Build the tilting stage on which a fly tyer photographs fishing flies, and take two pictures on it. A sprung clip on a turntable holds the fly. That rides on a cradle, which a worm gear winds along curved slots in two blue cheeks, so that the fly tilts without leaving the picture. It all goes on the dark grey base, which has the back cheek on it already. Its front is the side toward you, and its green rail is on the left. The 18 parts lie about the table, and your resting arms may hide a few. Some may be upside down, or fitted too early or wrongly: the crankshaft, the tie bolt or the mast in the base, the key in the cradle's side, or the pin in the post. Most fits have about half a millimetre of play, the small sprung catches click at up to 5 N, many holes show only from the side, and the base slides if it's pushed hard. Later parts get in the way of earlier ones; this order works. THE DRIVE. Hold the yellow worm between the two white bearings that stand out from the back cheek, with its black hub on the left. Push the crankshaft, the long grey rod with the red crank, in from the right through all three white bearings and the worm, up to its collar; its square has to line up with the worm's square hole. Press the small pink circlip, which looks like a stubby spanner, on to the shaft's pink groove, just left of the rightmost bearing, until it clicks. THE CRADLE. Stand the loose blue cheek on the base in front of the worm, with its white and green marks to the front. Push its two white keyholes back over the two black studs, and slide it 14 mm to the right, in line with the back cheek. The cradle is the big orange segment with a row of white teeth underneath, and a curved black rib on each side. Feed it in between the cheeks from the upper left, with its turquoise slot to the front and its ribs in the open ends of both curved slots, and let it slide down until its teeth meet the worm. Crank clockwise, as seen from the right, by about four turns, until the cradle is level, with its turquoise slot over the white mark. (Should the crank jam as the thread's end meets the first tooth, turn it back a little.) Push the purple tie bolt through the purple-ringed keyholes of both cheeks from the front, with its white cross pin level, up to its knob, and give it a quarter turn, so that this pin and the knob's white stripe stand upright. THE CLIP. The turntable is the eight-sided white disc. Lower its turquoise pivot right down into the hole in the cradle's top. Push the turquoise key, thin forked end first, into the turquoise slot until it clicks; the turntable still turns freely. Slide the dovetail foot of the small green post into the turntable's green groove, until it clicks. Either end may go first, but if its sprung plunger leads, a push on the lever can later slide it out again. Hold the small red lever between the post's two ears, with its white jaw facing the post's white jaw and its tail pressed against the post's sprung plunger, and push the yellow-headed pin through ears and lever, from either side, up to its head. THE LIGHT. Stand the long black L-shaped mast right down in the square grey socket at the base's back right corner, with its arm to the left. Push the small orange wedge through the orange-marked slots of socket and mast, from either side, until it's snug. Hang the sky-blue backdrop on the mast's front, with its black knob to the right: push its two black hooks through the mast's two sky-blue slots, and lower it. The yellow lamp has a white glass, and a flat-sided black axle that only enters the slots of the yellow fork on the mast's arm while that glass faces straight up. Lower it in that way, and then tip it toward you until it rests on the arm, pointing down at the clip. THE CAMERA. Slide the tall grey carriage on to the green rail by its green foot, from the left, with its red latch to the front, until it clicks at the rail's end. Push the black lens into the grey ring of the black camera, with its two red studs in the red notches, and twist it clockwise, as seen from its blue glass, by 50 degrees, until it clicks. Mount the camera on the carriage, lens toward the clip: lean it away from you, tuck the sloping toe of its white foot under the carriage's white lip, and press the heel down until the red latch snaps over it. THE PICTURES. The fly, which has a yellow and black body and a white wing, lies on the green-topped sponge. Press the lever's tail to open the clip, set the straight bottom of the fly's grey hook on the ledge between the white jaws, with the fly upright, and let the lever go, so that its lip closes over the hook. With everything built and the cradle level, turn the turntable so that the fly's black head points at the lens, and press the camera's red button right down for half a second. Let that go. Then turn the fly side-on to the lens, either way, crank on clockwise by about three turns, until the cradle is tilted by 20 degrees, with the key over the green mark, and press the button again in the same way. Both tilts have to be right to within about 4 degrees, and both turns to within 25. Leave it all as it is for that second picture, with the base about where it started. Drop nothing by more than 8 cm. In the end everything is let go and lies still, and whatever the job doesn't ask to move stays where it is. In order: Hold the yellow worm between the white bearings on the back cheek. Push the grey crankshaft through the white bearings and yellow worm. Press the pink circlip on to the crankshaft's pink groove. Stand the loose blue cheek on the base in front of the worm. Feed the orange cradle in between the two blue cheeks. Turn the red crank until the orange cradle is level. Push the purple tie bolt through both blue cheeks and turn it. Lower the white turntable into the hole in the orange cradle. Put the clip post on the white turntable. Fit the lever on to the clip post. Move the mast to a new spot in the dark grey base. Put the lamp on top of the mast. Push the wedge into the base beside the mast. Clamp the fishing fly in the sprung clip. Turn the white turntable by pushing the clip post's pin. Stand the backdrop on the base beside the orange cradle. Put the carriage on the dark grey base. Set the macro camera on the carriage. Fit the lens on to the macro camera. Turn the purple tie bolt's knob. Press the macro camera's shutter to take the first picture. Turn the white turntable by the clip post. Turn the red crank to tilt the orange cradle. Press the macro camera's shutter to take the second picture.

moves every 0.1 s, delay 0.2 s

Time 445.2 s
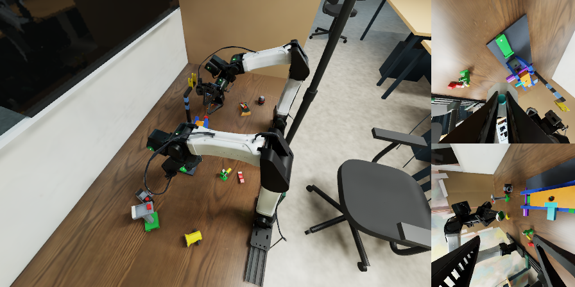C551 R489633398460539418519592535084 L477648355507582556437460566012

R493489469484489493500 L505480539531510490490
R497489478489492495500 L504479539531510491490
R499491485492494497500 L504479537530510492490
R499491490495496499500 L505482530524508492490
R499492491496496500500 L506484527521507493490
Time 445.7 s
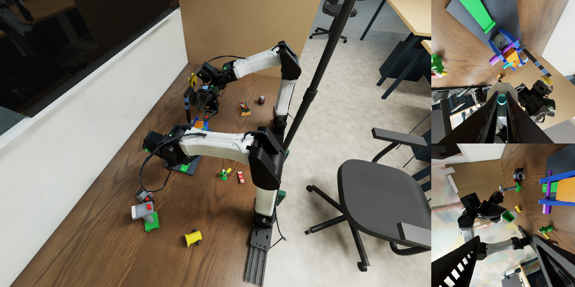C551 R486632390469528409524595521084 L478642366519560577439445558012

R500494491497496500500 L506486526519507494490
R500494492497496501500 L506488524517507493490
R499494493498497501500 L507492521514506491490
R499496496 L505494518512505492490
R499497498 L505494517511504492490
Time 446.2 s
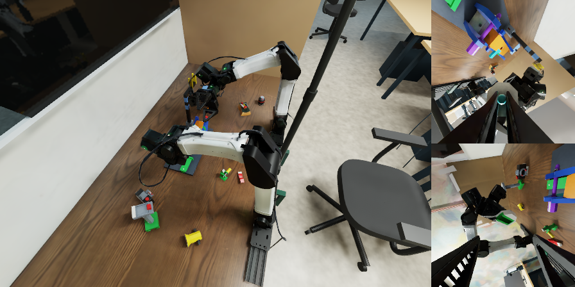C551 R487630389472526408524595519084 L478638372524546585442437551012

L505494516510504492490
L506496516510504491490
L506497516509504491490
L507500513508504491490
L507503509506504490490
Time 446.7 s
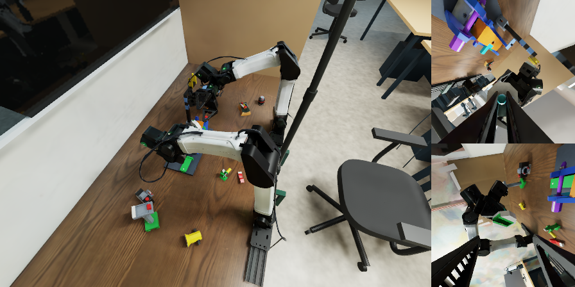C551 R486629388472525407523595519084 L478634376525539589443432546012

L507505507505504491490
L507506507504504492490
L507505507504503492490
L506505507504503492490
L506505505503503493490
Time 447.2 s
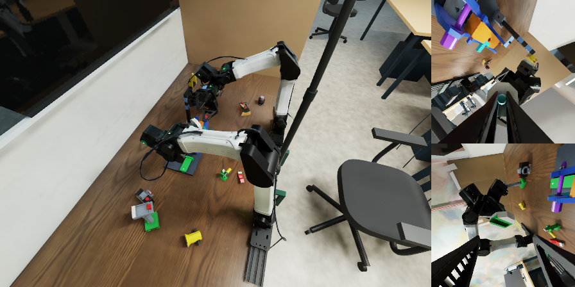C551 R486629388472525407523595519084 L478634377527537589442432545012

L505505503502502495490
L503502501501501497490
L502500501
hold
hold
